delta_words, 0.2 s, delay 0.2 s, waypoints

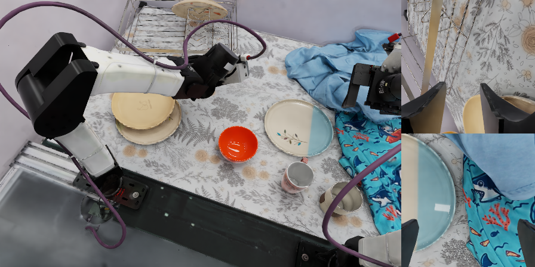R 431 548 395, 12 82 56, 98 0 -21, 91. L -11 565 531, 9 55 83, 26 79 -55, 33. Camera 697, 0 87 49, 100 0 0

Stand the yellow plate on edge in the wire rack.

R right 0 L left 72 down 54 near 116 tipnear 24 ccw 22 tipleft 2 close 5
